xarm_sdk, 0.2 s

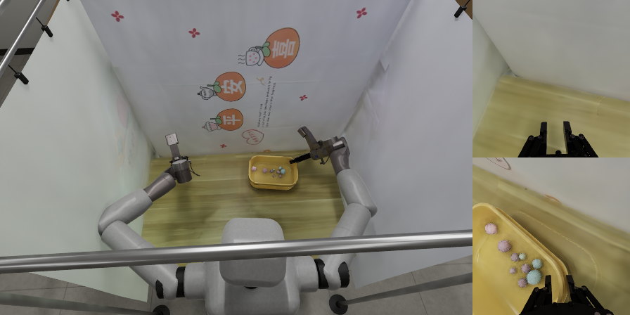R 594 -283 84, 23 52 -82, 49 -79 -37, 21. L 587 294 175, 68 18 -71, 26 -96 0, 22. Camera -115 32 1295, 53 -1 -85, -5 -100 -2
right.set_servo_cartesian([593.7, -282.9, 84.4, -155.9, -26.2, 20.9])
right.set_gripper_position(252)
left.set_servo_cartesian([586.5, 294.5, 175.4, 179.9, -45.0, 15.3])
left.set_gripper_position(271)

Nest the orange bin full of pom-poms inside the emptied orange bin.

right.set_servo_cartesian([595.9, -287.8, 97.0, -156.2, -26.1, 21.0])
right.set_gripper_position(255)
left.set_servo_cartesian([586.6, 294.5, 175.7, 179.8, -45.0, 15.3])
left.set_gripper_position(282)
